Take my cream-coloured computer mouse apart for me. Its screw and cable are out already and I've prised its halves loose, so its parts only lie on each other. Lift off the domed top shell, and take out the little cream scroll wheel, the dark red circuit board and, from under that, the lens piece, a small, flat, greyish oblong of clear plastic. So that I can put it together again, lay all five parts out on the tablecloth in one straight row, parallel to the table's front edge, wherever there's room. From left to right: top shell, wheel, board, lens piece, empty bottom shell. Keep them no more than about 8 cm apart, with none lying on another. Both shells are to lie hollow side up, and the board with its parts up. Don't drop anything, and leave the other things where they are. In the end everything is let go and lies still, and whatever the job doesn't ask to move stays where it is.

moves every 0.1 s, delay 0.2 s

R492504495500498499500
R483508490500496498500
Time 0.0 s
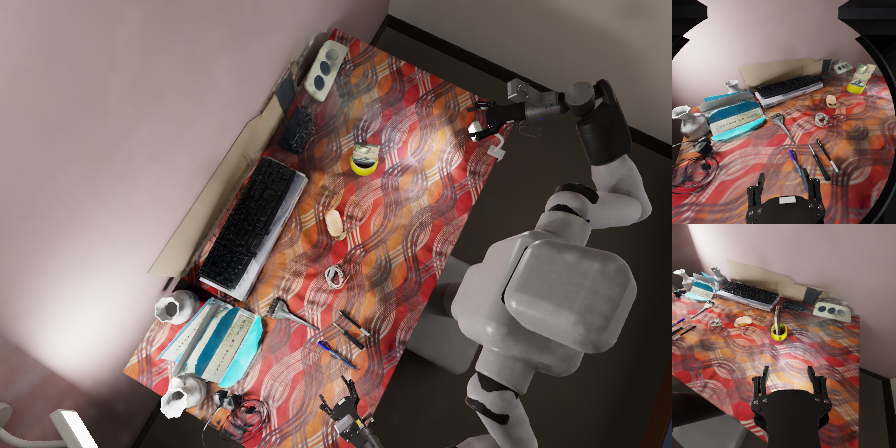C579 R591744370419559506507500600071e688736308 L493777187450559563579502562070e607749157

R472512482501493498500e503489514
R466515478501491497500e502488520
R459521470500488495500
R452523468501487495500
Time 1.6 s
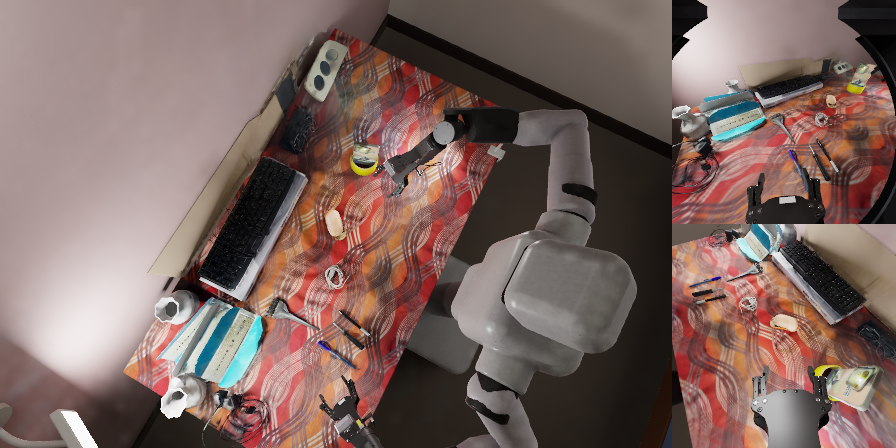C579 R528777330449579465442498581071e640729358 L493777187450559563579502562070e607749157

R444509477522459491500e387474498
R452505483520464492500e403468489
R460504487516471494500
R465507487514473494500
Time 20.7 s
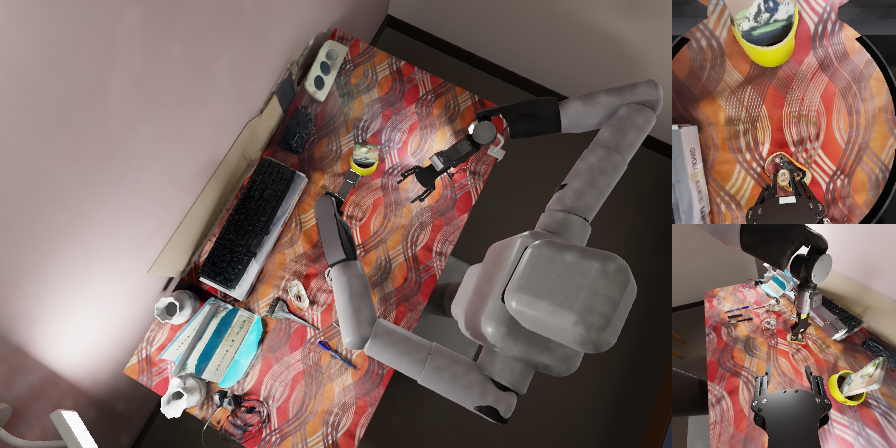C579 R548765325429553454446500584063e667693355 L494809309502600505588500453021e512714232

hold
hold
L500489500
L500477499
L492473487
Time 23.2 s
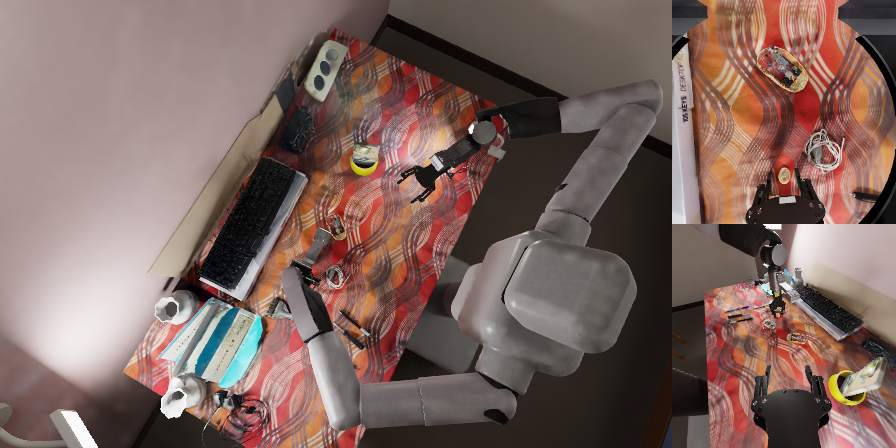C579 R548765325429553454446500584063e667693355 L474810265503600506591500458043e504710193

L501469505501498500500
L507475524502490500500
L513484540502482500500
L521492553503479500500
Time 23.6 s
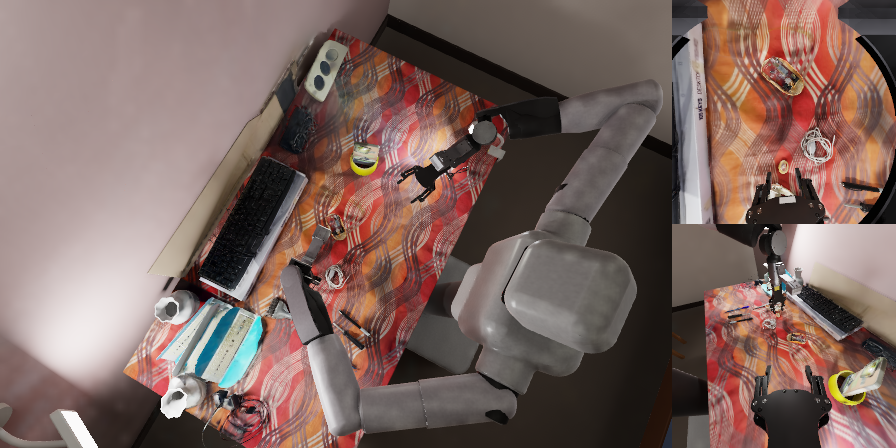C579 R548765325429553454446500584063e667693355 L474802266503600506593500462044e504708193

L522497555504476500500
L524499556504476499500
L525499556503476498500
L519497554501476500500e506483552
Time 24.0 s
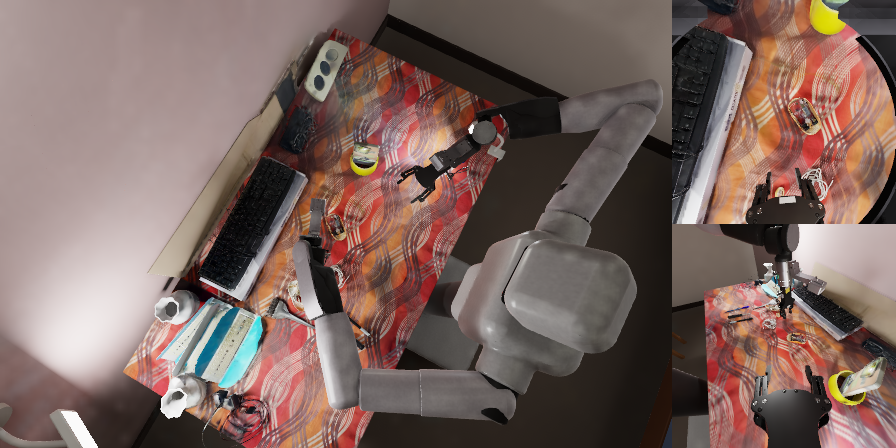C579 R548765325429553454446500584063e667693355 L483799289500599512600501498044e505713205

L517496557501472501500e512493555
L518497554501473501500e515501553
L520499551500475500500e518504550
L516505537500482500500e516503539
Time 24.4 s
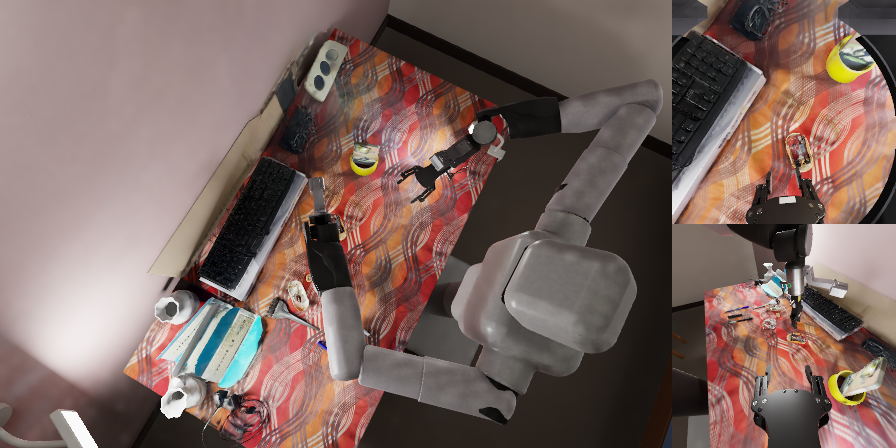C579 R548765325429553454446500584063e667693355 L488798305496599515597500524044e507712220

L511510523500490500500e511501526
L503508507500497500500
L499503501
hold
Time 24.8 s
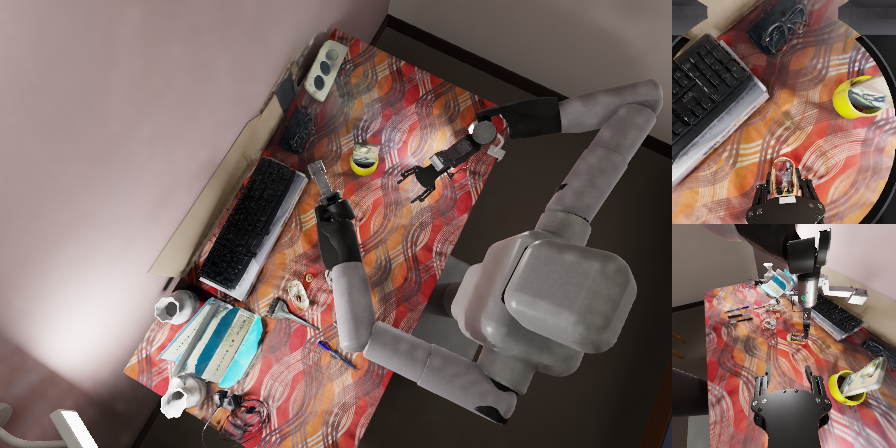C579 R548765325429553454446500584063e667693355 L492800315494599515592500539044e511713230

hold
hold
L499503501498499500500
L499507502497499499500
L502512503496500498500
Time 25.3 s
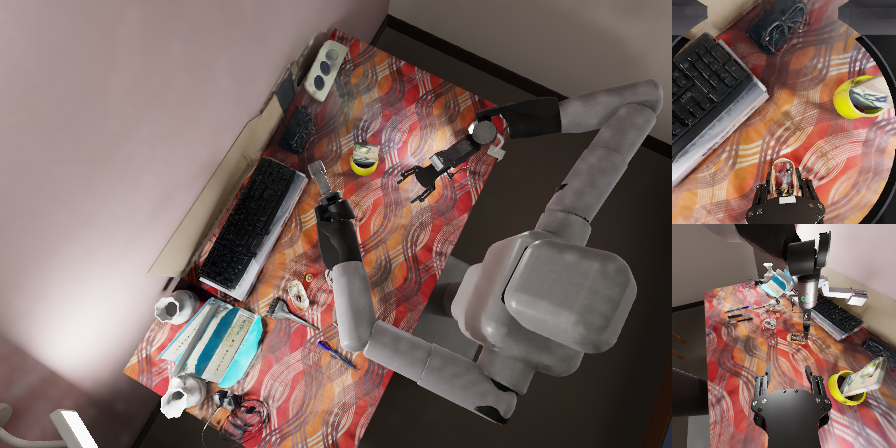C579 R548765325429553454446500584063e667693355 L492801316494599514592500540044e512713232

L501515502495501497500e515498525
L501515502495501498500e514497523
L496512501496500501500
L499510501
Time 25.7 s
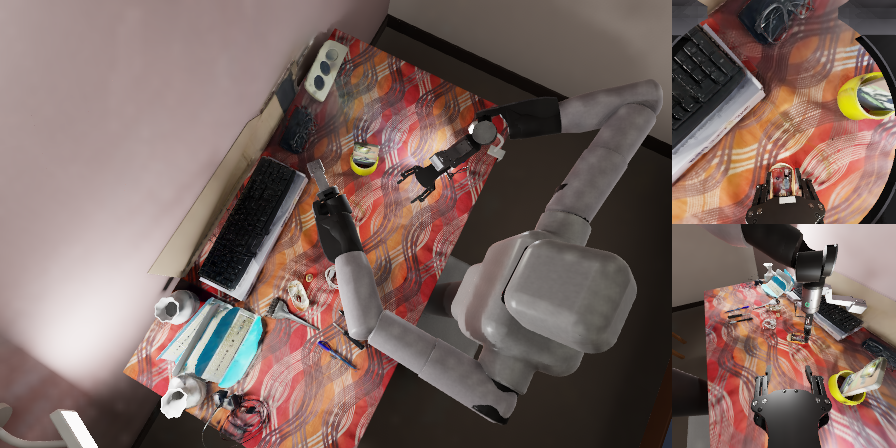C579 R548765325429553454446500584063e667693355 L492806317498600509592498539044e515714238

L501509499
L501505499
L501502500
L502501501
